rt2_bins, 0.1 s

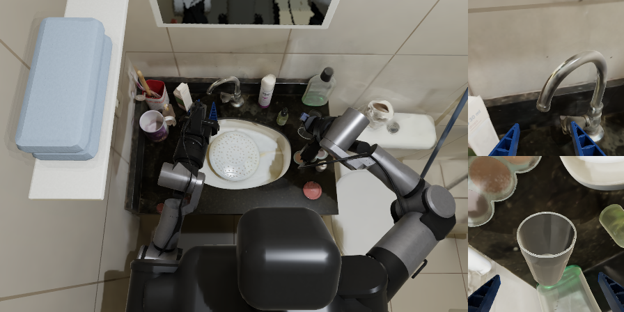R 489 -229 97, 44 0 -90, 45 87 21, 88. L 536 135 157, 96 -17 -22, -18 -98 0, 43. Camera 62 58 1097, 31 -1 -95, 0 -100 2

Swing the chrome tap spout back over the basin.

0 128 128 128 128 128 128 35 128 128 128 128 128 128 145
